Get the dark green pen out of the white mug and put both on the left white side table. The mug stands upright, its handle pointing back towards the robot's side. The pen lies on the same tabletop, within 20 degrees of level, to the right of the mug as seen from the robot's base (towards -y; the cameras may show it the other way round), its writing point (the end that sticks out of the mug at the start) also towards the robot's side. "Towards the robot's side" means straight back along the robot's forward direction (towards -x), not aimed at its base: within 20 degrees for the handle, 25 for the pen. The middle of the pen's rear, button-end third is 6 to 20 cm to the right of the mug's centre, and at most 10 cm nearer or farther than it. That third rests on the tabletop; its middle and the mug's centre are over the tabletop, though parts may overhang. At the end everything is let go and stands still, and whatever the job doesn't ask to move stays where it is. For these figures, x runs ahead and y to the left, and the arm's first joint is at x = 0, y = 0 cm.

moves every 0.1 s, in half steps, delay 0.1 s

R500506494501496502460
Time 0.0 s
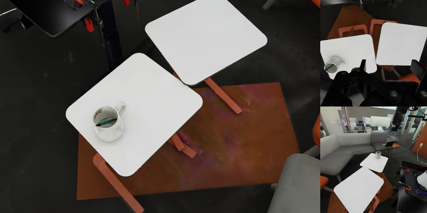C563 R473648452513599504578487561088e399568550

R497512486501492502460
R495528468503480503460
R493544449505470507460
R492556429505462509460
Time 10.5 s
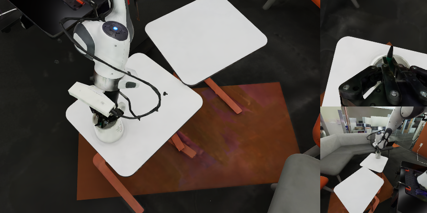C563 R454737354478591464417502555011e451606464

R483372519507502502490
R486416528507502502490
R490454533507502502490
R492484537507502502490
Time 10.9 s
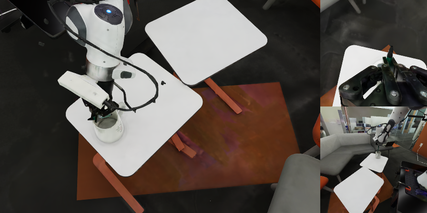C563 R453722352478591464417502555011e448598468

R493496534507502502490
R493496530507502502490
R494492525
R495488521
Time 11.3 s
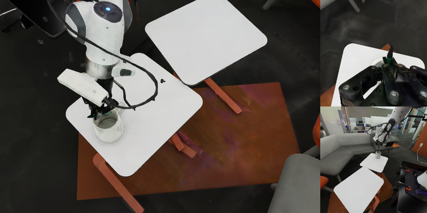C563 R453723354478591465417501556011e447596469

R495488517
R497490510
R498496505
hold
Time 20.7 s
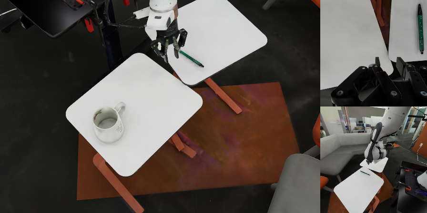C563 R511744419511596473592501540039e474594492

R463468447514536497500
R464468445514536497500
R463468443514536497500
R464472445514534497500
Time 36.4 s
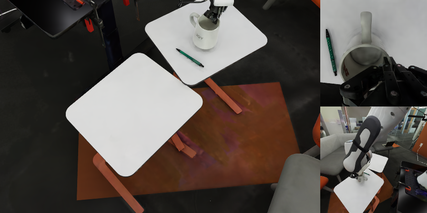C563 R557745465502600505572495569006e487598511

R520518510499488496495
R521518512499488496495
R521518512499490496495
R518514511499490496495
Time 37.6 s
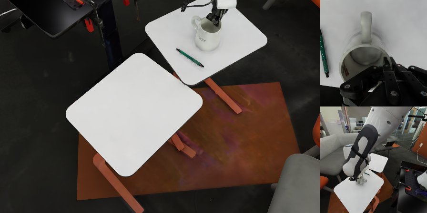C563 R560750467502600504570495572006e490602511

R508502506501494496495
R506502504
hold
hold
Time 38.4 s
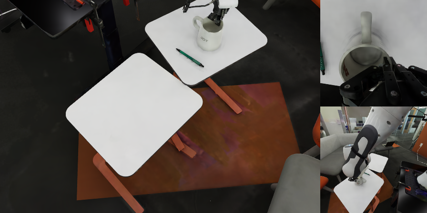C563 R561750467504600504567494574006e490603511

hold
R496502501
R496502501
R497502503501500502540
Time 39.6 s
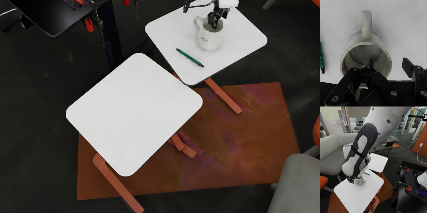C563 R563746467505600504567493574061e488600511

R486366507
R478382510500502506500
R474406511498502507500
R474444511498502507500
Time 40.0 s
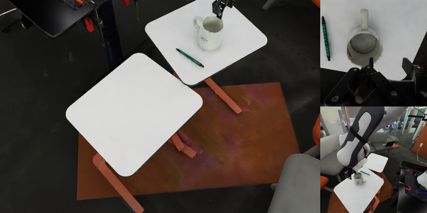C563 R564730466507600505567491574061e483592513

R474470509496502508500
R475488509497504510500
R479492505497504510500
R482492504498504507500
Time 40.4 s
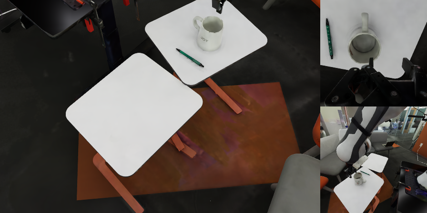C563 R563727467506600505566492574061e481589514

R484490503498504507500
R488490502498502505500
R491490503
R495492504
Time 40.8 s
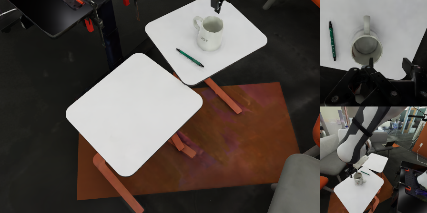C563 R561726467504600504567494574061e480589515

R497496503
hold
hold
hold
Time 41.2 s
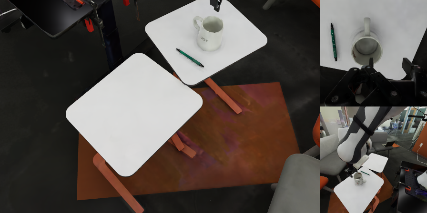C563 R560726468504600504568495573061e480588515

hold
R503502497
R503502497
R503502497
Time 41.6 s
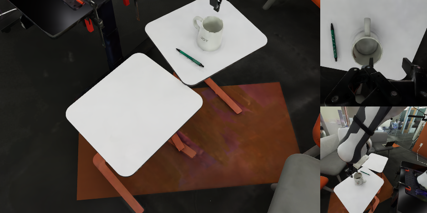C563 R560726468504600504568495573061e480588515

R503502497
R503502497
R503502497
R503502497
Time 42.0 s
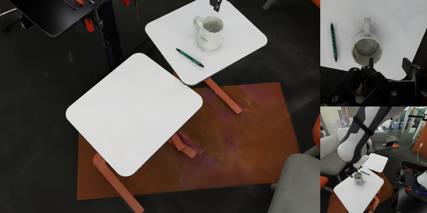C563 R560726468504600504568495573061e480588515

R503502497
R503502497
R503502497
R503502497
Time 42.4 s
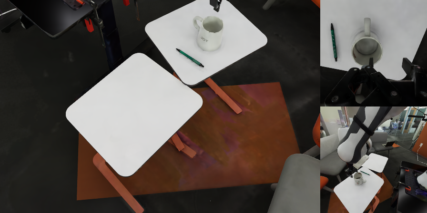C563 R560726468504600504568495573061e480588515

R504502499
done
